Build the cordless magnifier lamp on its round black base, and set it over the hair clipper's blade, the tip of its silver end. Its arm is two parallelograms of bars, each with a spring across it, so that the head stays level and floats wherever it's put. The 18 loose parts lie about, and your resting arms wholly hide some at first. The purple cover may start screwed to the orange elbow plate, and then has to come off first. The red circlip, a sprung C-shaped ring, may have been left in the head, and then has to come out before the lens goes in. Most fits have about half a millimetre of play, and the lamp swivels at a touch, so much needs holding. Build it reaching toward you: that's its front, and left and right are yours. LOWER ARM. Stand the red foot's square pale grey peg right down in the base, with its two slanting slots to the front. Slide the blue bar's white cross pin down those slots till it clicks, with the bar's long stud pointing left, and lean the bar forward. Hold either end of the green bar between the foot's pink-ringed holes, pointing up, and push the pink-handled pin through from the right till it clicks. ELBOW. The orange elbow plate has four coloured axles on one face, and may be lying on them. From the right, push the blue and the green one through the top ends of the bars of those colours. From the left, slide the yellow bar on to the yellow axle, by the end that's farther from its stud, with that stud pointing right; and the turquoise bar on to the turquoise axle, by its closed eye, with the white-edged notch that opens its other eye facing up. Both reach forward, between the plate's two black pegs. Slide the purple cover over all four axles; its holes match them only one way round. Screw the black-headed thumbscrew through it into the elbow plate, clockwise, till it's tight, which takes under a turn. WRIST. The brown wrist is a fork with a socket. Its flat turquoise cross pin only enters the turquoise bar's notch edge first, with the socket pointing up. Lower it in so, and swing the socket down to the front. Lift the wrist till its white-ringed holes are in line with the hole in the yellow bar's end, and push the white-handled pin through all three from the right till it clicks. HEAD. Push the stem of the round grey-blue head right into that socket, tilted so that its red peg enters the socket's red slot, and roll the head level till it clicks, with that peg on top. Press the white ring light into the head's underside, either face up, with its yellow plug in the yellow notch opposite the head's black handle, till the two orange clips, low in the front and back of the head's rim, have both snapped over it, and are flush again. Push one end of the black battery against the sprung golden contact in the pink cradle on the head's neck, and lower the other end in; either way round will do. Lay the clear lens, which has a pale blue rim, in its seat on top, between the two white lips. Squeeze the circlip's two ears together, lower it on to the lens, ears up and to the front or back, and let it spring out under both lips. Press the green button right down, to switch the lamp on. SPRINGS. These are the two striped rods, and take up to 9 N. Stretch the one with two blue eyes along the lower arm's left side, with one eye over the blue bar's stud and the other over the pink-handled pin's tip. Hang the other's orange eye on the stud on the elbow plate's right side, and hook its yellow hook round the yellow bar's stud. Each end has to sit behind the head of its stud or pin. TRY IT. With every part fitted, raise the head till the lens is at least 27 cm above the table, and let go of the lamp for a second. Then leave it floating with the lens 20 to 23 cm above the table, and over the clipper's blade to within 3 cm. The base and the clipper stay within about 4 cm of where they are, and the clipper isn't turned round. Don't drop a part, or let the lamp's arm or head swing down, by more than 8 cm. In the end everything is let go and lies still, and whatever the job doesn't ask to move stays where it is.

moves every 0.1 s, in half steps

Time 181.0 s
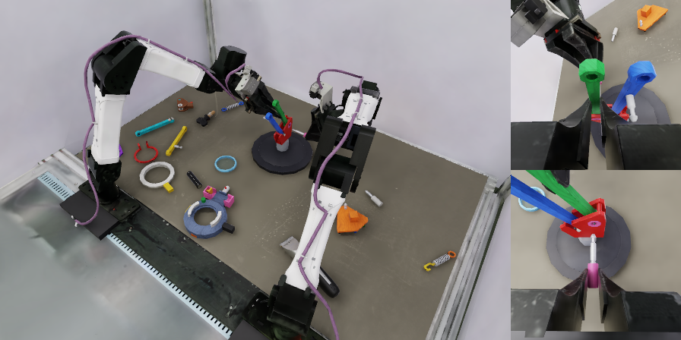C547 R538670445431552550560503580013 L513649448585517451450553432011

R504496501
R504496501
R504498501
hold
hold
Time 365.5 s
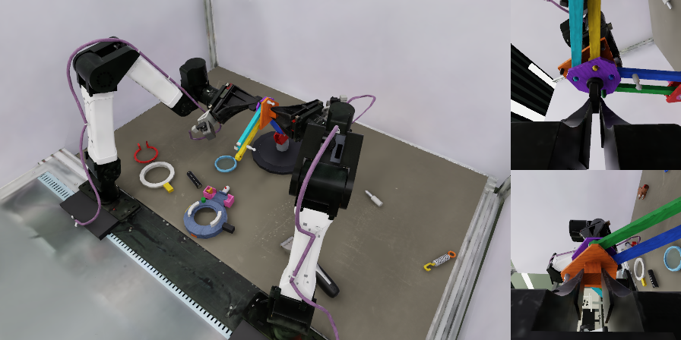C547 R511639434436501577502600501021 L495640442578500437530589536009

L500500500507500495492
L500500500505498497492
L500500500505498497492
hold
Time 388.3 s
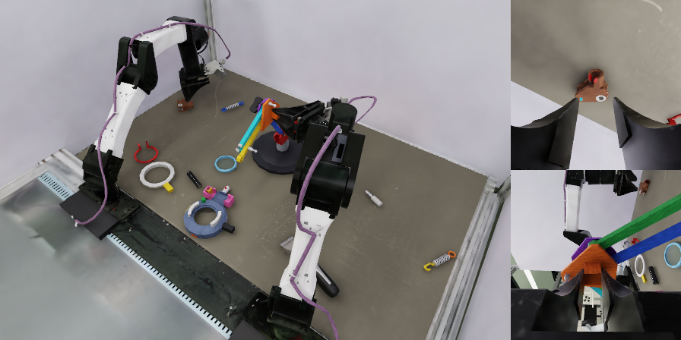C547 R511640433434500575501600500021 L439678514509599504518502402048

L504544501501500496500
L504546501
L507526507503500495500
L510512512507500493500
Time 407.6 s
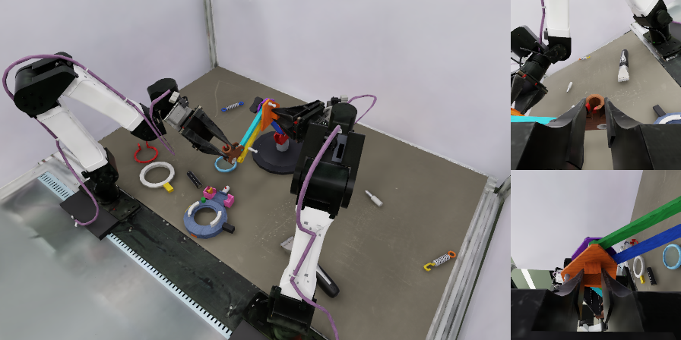C547 R511640433434500575502600502021 L479641402574494434444548433024

L505510507497494505490
L503510507497494505490
L503510507497494505490
L503510507497494504490
L503508507497494504490
L503508507497494504490
L503508507497496504490
L503508505497496504490
L503506505
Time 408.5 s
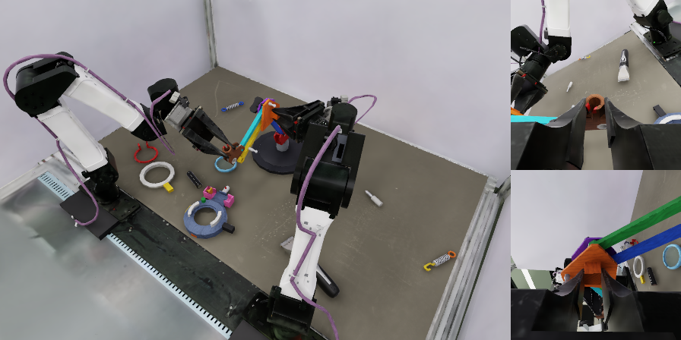C547 R511640433434500575502600502021 L479641402575494434444548433024

L503506505
L503506505
L503506505
L503506505
L503506505
L501506504
L501506504
L501506504
L503512507499496504490
L503518507501496506490
L503520507501496506490
L505524505503496505490
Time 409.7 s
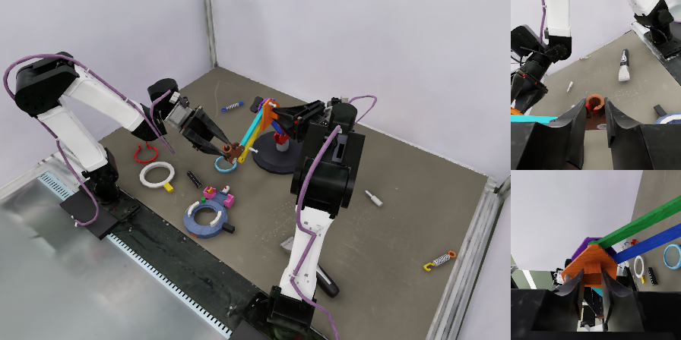C547 R511640433434500575501600501021 L479641402575494434444549433024

L505522503503496507490
L504522503501496506490
L503518505501496506490
L503520505498494508490
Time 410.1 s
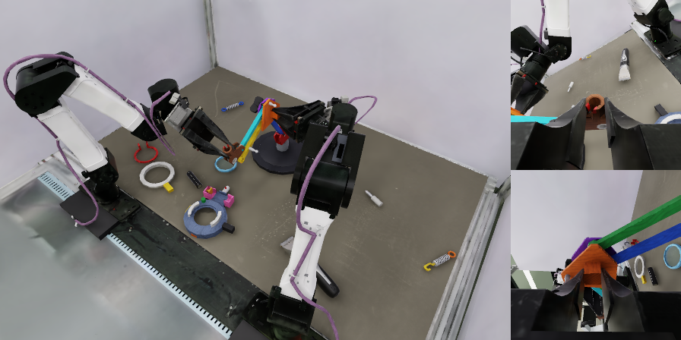C547 R512640433434500575501600501021 L479642402575494434445550433024

L503520505499494506490
L503520505498494508490
L503520505498494508490
L503520505499494506490
L503522505498494508490
L503522505498494508490
L503520505499494506490
L503520505498494508490
L503520505498494508490
L500520508500496510490
L497522514502498513490
L500524512502496513490
L502524511503496513490
L504524509500490508490
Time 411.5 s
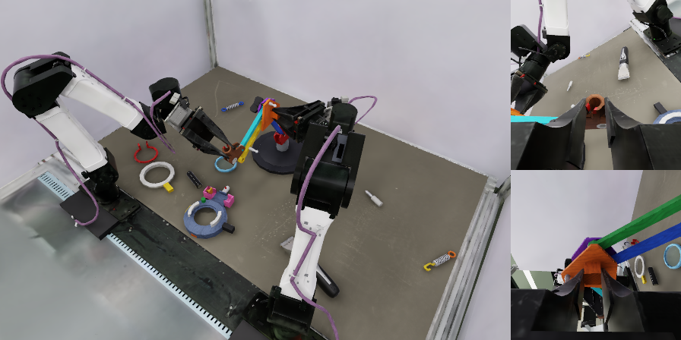C547 R512640433434500575501600501021 L479642402574496433444550434024

L506526509499484506490
L508526510499484504490
L508528510499484506490
L507528514498488508490
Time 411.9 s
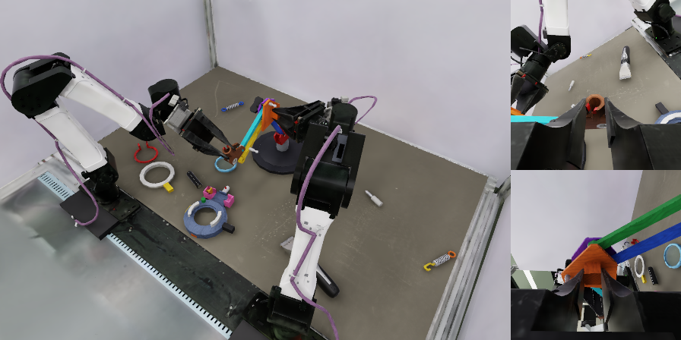C547 R512640433434500575501600501021 L479642401575496434445551434024

L505526517500492510490
L503524517500492510490
L503524517500492508490
L503524517498492510490
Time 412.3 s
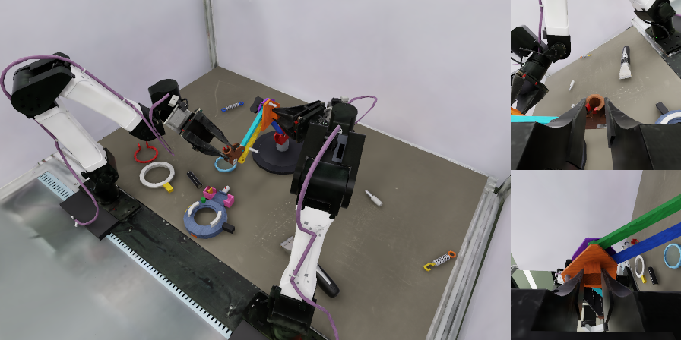C547 R512640433434500575501600501021 L479642401575496434445552434024

L503524517498492510490
L503522517498492510490
L503522517498492510490
L503522517498492510490
L503522517498492510490
L503522517498492510490
L503522517498492510490
L503522515498492510490
L503522517498492510490
L503522517498492510490
L498512508503496507490
L496502501505502505490
L498508502505500507490
L500516502504498511490
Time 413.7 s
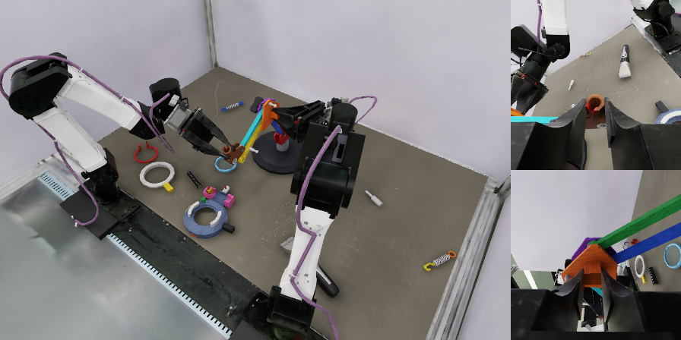C547 R512640433434500575501600500021 L479642401575498434445552435024

L504516501501490506490
L506516501500484502490
L507520506499486504490
L505524513498490508490
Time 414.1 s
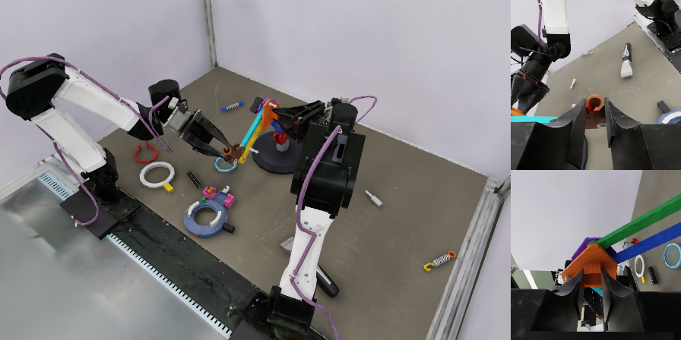C547 R512640433434500575501600501021 L479642401577498436447554435024

L503522513498494510490
L504518511498494508490
L502516511498494508490
L502518511498494508490
L502518511498494508490
L502516511498494508490
L502516511498494508490
L502516511498494508490
L504518511498494508490
L504518511498494508490
L502518511498494508490
L502516511498494508490
L502516511498494508490
L500508508501498506490
L497498505503504505490
L501500506505502505490
L507506506505498507490
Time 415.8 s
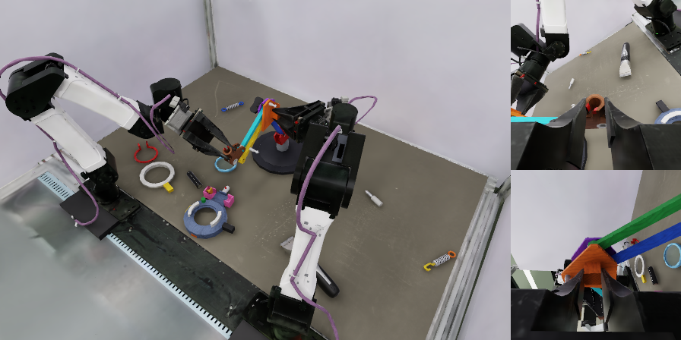C547 R512640433434500575501600501021 L479642401576499435445552435024

L508510502502492502490
L507512497498488500490
L503516495498488502490
L499522496497490504490
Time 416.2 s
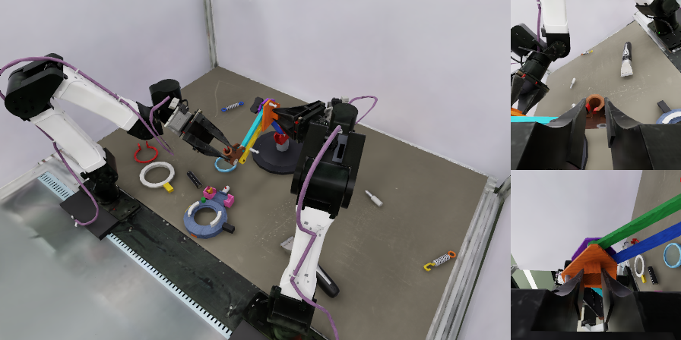C547 R512640433434500575501600501021 L479643400577499436447554435024

L495520503498496510490
L492522509499502514490
L494518511502502513490
L493516513502502513490
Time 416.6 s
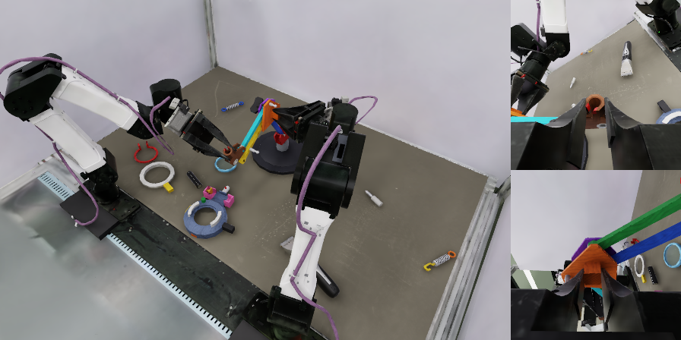C547 R512640433434500575501600500021 L480642401577500436446554436024

L498512512499494506490
L503508513496488499490
L503510507496488499490
L504516503495490503490
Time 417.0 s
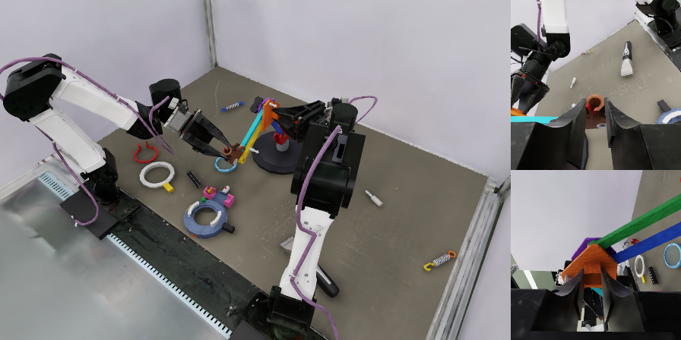C547 R512640433434500575501600500021 L479642401577499436447554435024

L503516507497492505490
L502520511498496510490
L502520511498496508490
L502518511498496508490
L502518511498496508490
L502518511498496508490
L502518511498496508490
L502518511498496508490
L502518511498496508490
L502518511498496508490
L502518511498496508490
L502518511498496508490
L502518511498496508490
L502518511498496508490
L502518511498496508490
L502508502501496506490
L502498492504498503490
L500494492
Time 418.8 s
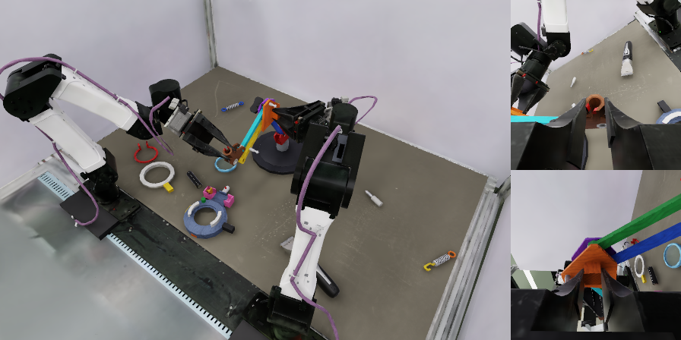C547 R512640433434500575501600501021 L479642401578499437447554434024

L500496490
L498492491
L494488489
L493484486
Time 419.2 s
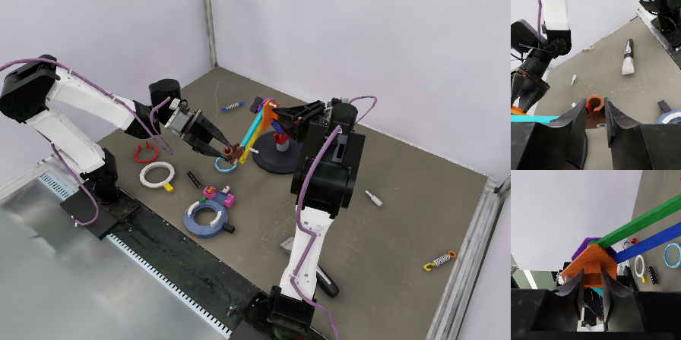C547 R511640433434500575501600500022 L480642400579501439448553433024

L491482484
L490478480
L490476480
L492476480500506498490
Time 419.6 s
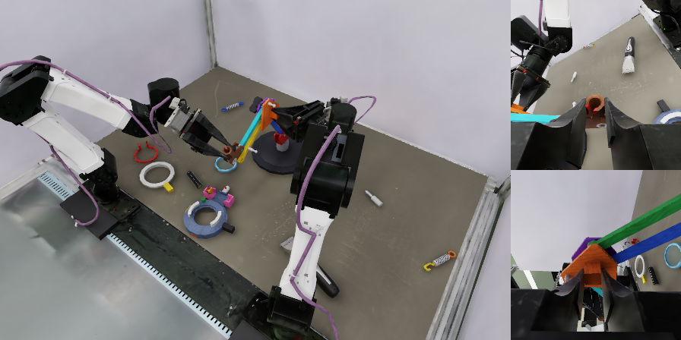C547 R511640433434500575501600500021 L479642400581503441449552432024

L492478480501508496490
L492480480501510496490
L490480480501510496490
L490480480501510494490
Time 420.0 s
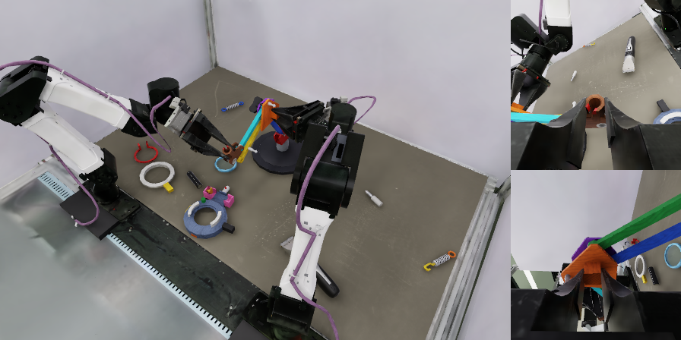C547 R511640433434500575501600500022 L479642400582504442449551431024

L492478480501510494490
L492480480501510494490
L492480480501510494490
L493482482501510494490
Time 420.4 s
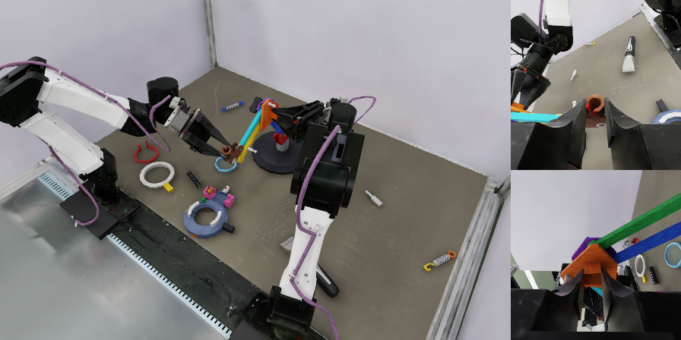C547 R511640433434500575500600500021 L479641400582504443449551431024

L495482485501510494490
L495484485501510494490
L495486485501510494490
L495486485501510494490
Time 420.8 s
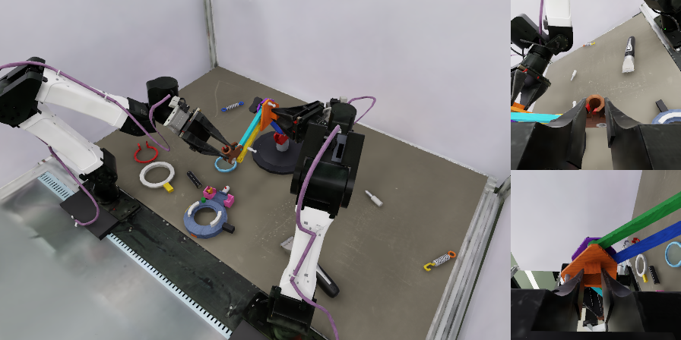C547 R511640433434501575500600499021 L479641400582504443449551431024

L495486485501510494490
L497488487501508494490
L497488487501508494490
L498492489501506496490
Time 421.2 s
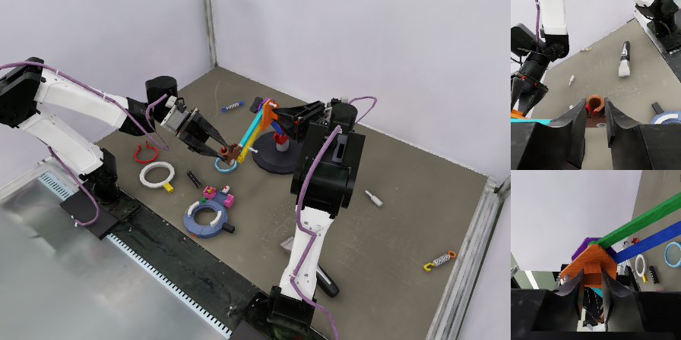C547 R511640433434500575500600499021 L477640397578503437445552434024

L504496503
L512498523501488496490
L513498527501486496490
L513498527503486496490
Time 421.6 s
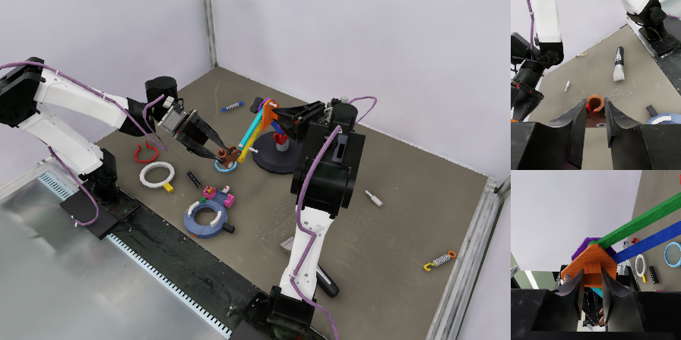C547 R512640433434500575500600499021 L477639395575502434443552436024

L512502523502488498490
L511504518502490500490
L508504512502492500490
L505502507
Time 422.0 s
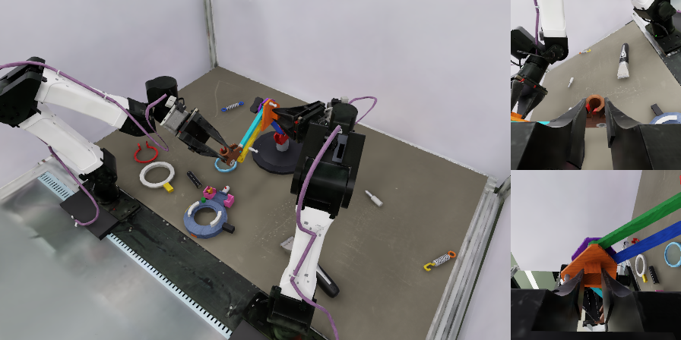C547 R512640433434500575500600500021 L478639397579502438446552433024

hold
hold
hold
hold
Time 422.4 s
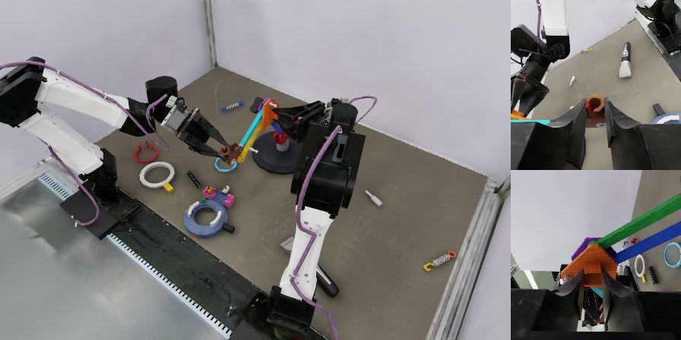C547 R512640433434500575500600500021 L478639398579502439447552433024

hold
L499498504
L500498510
L501498515498498502490
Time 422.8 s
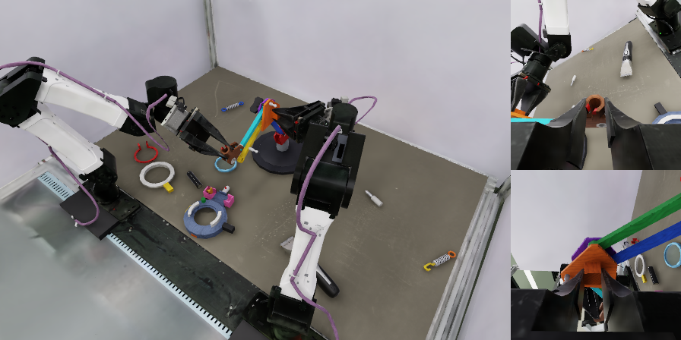C547 R512640433434500575501600500021 L478640399580502440448553433024

L502498511
hold
hold
hold
hold
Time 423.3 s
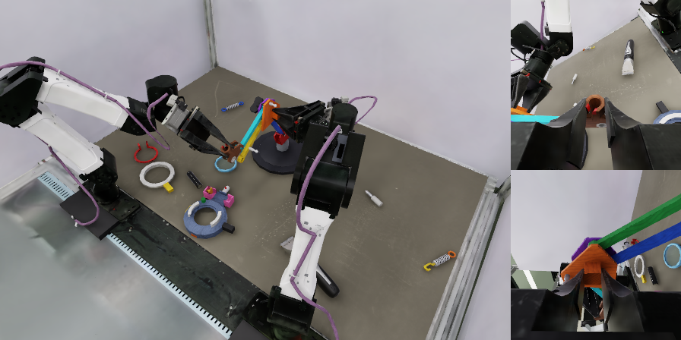C547 R512640433434500575501600501021 L479640400580502440448553433024

hold
hold
hold
hold
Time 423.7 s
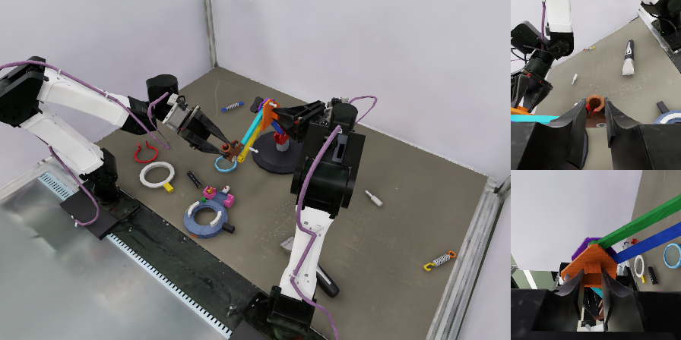C547 R512640433434500575501600501021 L479639400580502440448552432024

hold
L501504494
L504506493
L503508496
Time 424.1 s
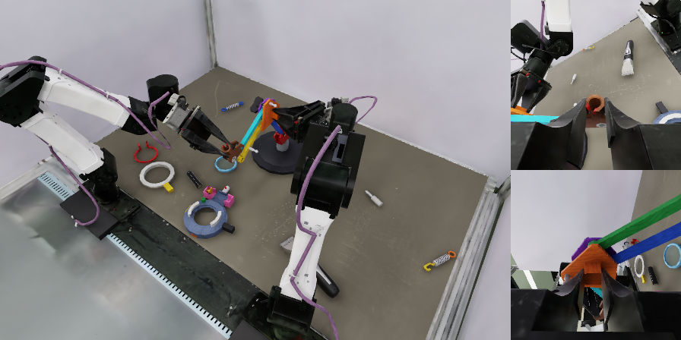C547 R512640433434500575501600501021 L479640400580502440448552432024

L503508505
L503508505500500502490
L503508507
L502508502
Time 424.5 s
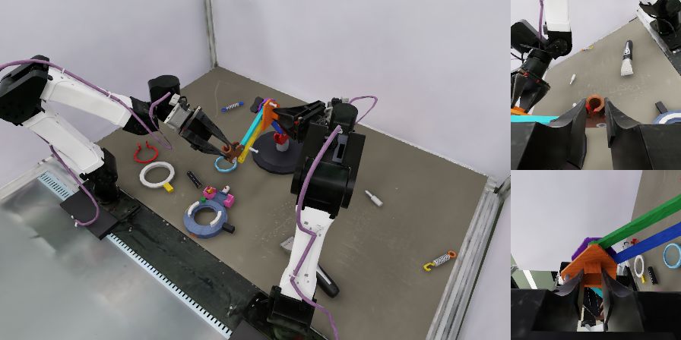C547 R512640433434500575501600501021 L479640400579502439447551433024

L502506502
L502506502
L502504502
L502504502
L502504502
L502504502
hold
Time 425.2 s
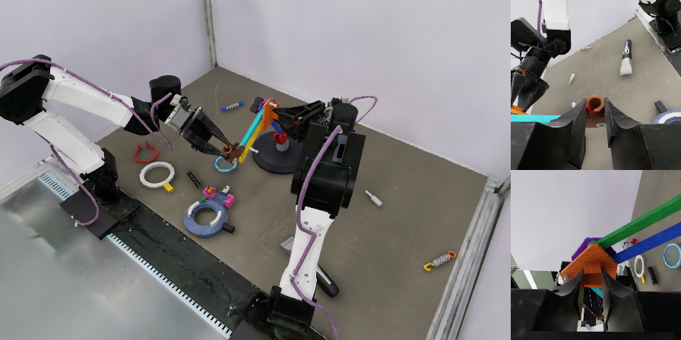C547 R512640433434500575501600501021 L479641400579503439446550433024

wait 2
L502502502
L504502503500500500490
L504504503
L504506503
L505510507499498504490
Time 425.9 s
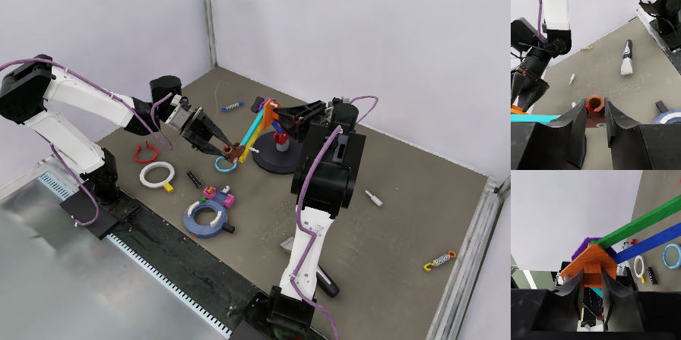C547 R512640433434500575501600501021 L480641400579502439446551433024

L506516511499496506490
L504516509498496508490
L504514509498496508490
L505514507499496506490
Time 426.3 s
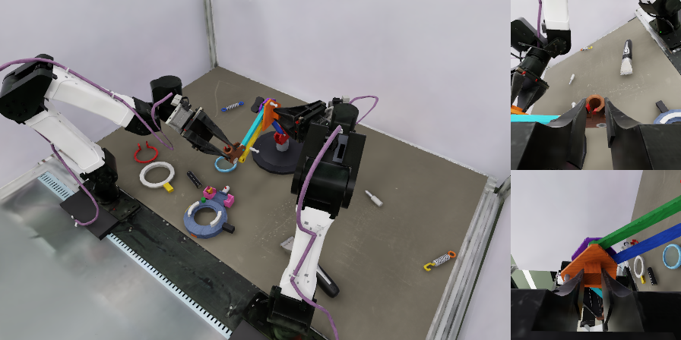C547 R512640433434500575502600501021 L480641401579502438446551433024

L505514507498496508490
L502514509499496506490
L502514509499496506490
L503514507499496506490
L503514507499496506490
L503514507499496506490
L503512507499496506490
L501512506499496506490
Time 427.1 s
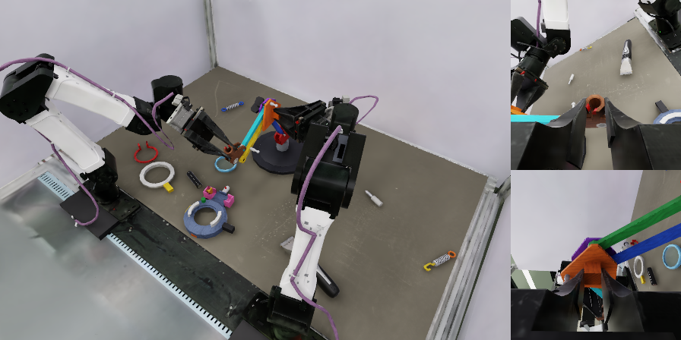C547 R512640433434500575502600502021 L480641401578503438445550433024

L501512506499496506490
L501512506499496504490
L501512506499496504490
L501512506
L501512506
L501512506
L501510506
L501510506
L499508506
L499508506
L501508506
L501510506
L501510506
L499508506
L499506506
L499508506
L499508506
L500514508499494506490
L502520511498494508490
L502526511498492510490
L504526511498492510490
L504528509500492508490
L504526509500492508490
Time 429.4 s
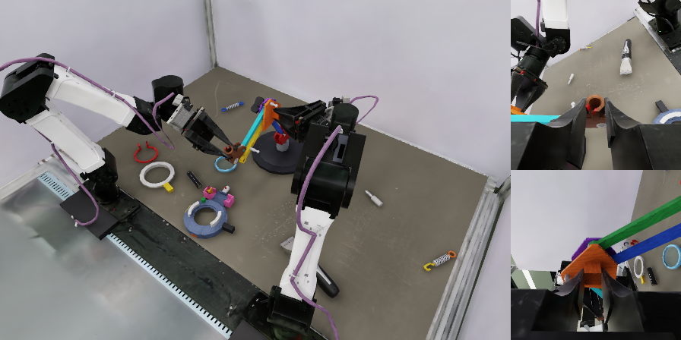C547 R512640433434500575502600501021 L480641401578503438445550433024

L504526509500492508490
L502526509498492508490
L502526509498492508490
L502526509498492508490
L502526509498492508490
L502526509498492508490
L502526509498492508490
L502526509498492508490
L502526509498492508490
L502526509498492508490
L502526509498492508490
L502526509498492508490
L500524512500492510490
L497524516500494512490
L497526514502494513490
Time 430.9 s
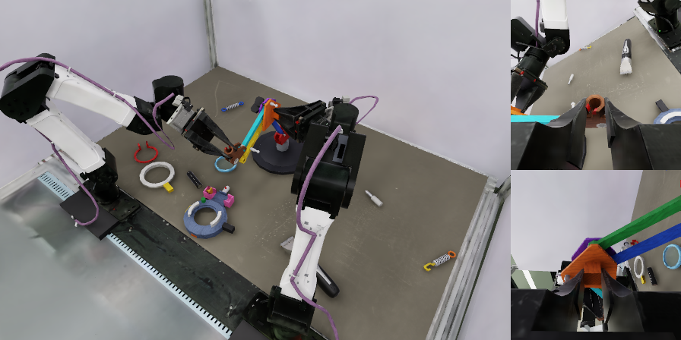C547 R512640433434500575501600501021 L480642401578503438445551434024

L500524512502494513490
L502526511498486508490
L506526511497480505490
L506528511497480505490
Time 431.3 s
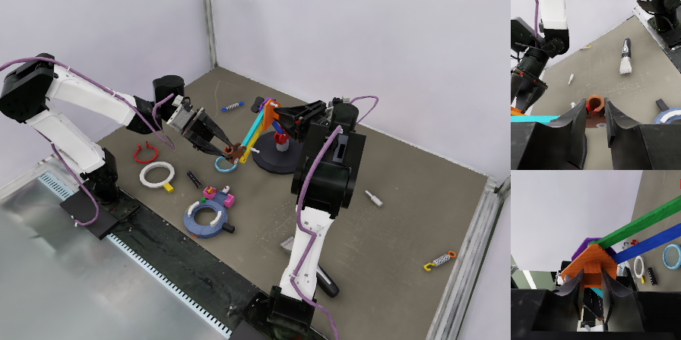C547 R512640433434500575501600501021 L480642400578504438445552434024

L508530512496480507490
L505530515496484511490
L502530519498488512490
L502530519497488514490
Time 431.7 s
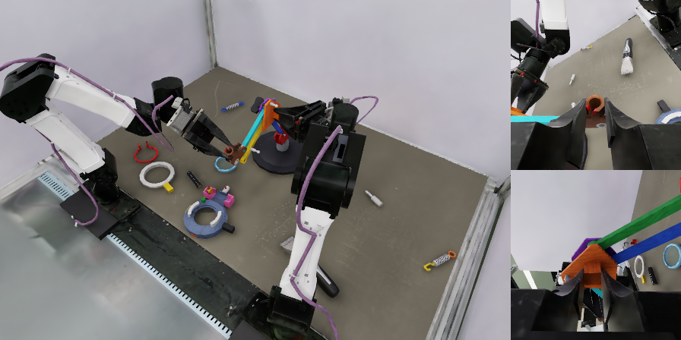C547 R512640433434500575501600501021 L480642400579503438446553434024

L500530518495488513490
L502528519498488512490
L502528519498488512490
L502528519498488512490
L502528519498488512490
L502528519498488512490
L502528519498488512490
L502528519498488512490
L502528519498488512490
L502528519496488511490
L502528519496488511490
L502528519496488511490
L500530518495488513490
L498516510498494508490
L494502501501502504490
L496506501501500506490
L498514502500496508490
L502516502497490505490
L505514503494484501490
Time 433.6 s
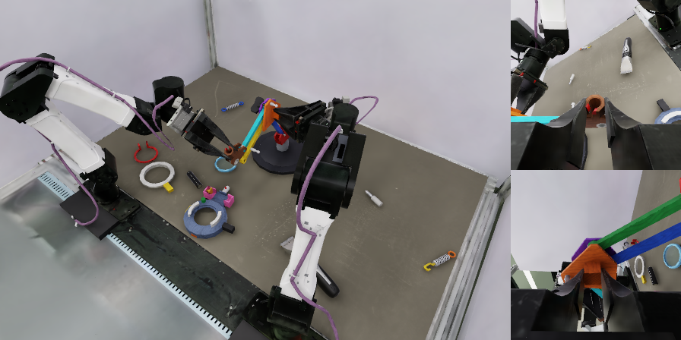C547 R512640433434500575501600501021 L480642400578504438446553435024

L505520507495486505490
L504524511496488507490
L503522513496490509490
L502520511496490509490
L502518511496490509490
L502518511496490509490
L502518511496490509490
L502518511496490509490
L502518511496490509490
L502518511496490509490
L502518511496490509490
L502518511496490509490
L502518511496490509490
L502518511496490509490
L502520511496490509490
L498510508498496508490
L493498505501502504490
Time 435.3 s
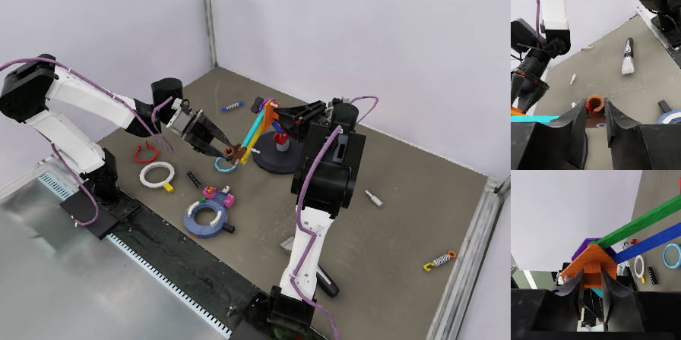C547 R512640433434500575501600501021 L481642400579503439447553434024

L499498506501498504490
L507502507501496504490
L507504504498488502490
L510506500494484499490
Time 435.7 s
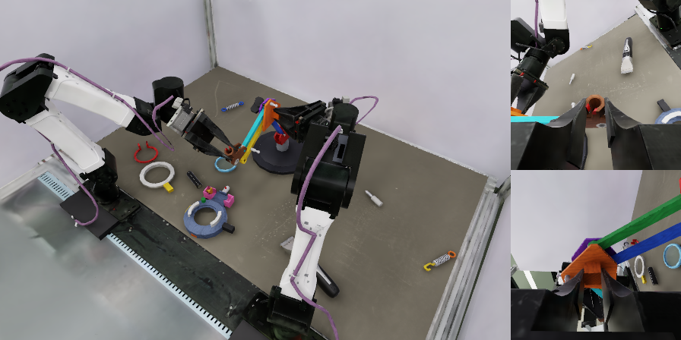C547 R512640433434500575501600500021 L481642400579504439446553434024

L507510495494486501490
L503514495494488501490
L498516502496494507490
L493520505500500512490
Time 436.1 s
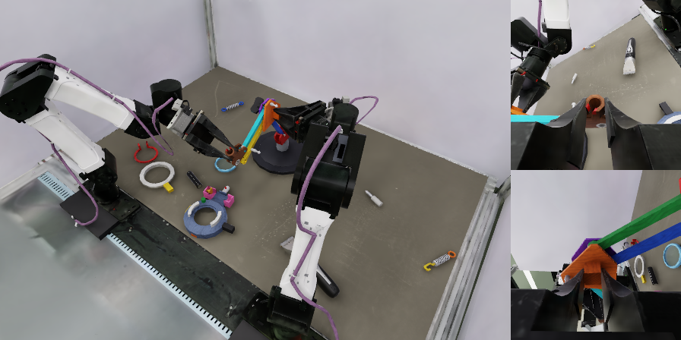C547 R512640433434500575501600501021 L481642399580502441449553433024

L493518507500500512490
L493516507500500512490
L496512509497492505490
L500506510496486499490
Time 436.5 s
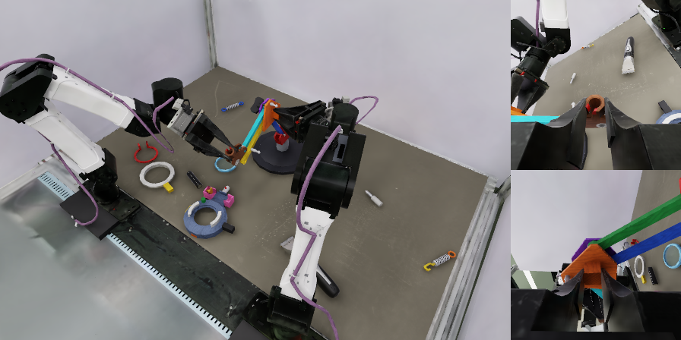C547 R512640433434500575501600501021 L481642400580504440447553433024

L501508506494488499490
L502512502496488501490
L503516507495492505490
L502522511496494509490
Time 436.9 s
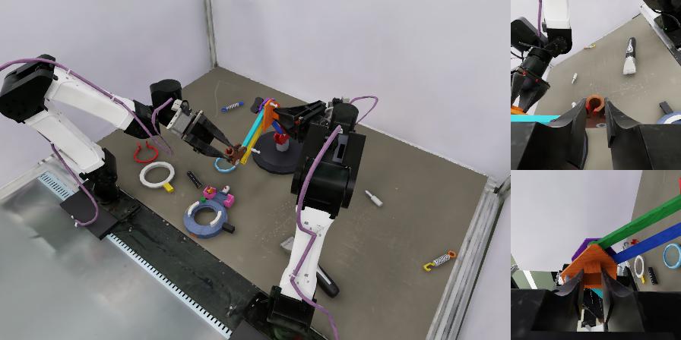C547 R512640433434500575501600501021 L481642400581502441449553433024

L502520511496494509490
L500516510496494507490
L500516510496494507490
L500516510496494507490
L500516510496494507490
L500516510496494507490
L500516510496494507490
L500516510496494507490
L500516510496494507490
L500516510496494507490
L500516510496494507490
L500516510496494507490
L500516510496494507490
L506500509498488500490
L513484509498482489490
L514482513498480489490
L513482517500478488490
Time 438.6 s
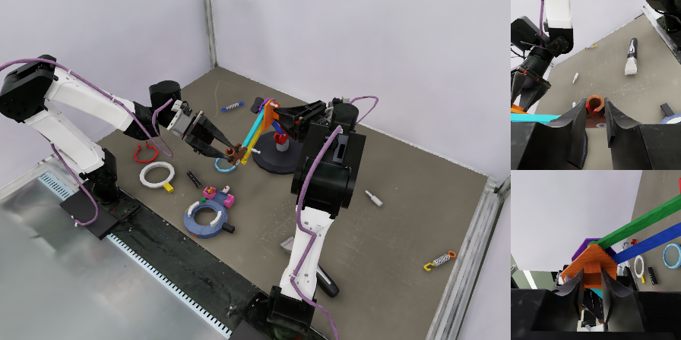C547 R512640433434500575501600501021 L481642399582501443451553431024

L511480515498482491490
L510478512495486495490
L508476510495486497490
L508472510493486496490
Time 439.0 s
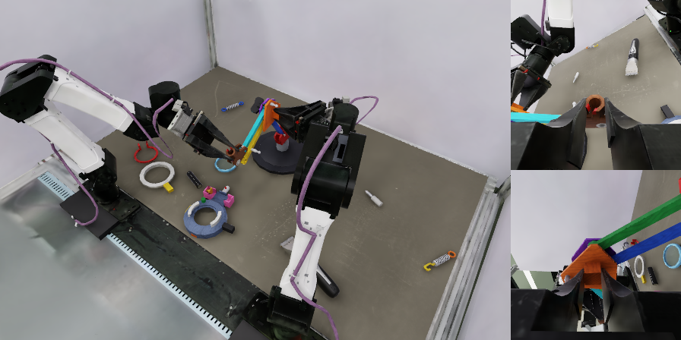C547 R512640433434500575501600500021 L481642399583501444452552429024

L506468509492488498490
L505466507490488500490
L505464507490490500490
L505462505487490502490
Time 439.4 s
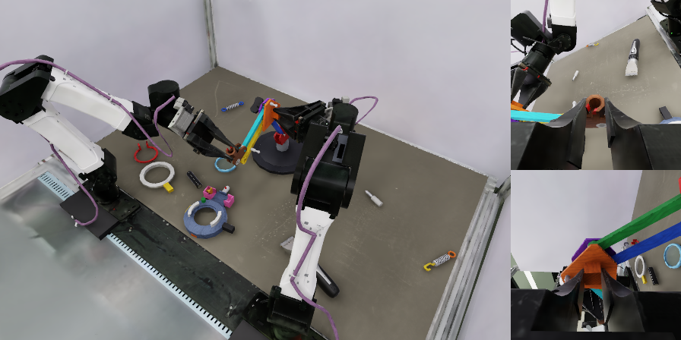C547 R512640433434500576500600500021 L482641399584502446452549427024

L505462505490492498490
L505464505491492496490
L504464503493494494490
L504466503495494493490
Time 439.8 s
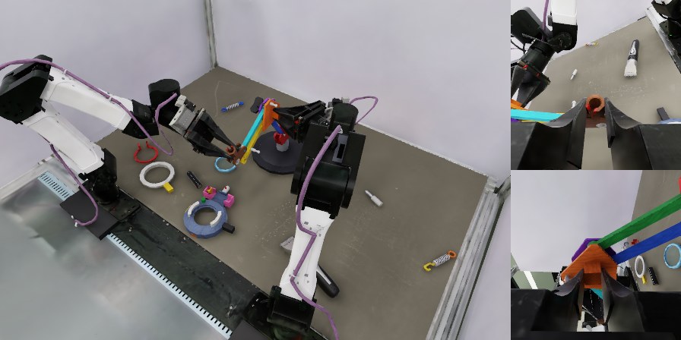C547 R512640433434500575500600500021 L482641400584502446451546426024

L504466503495494493490
L504468503497494493490
L504468503500496492490
L504472503500496492490
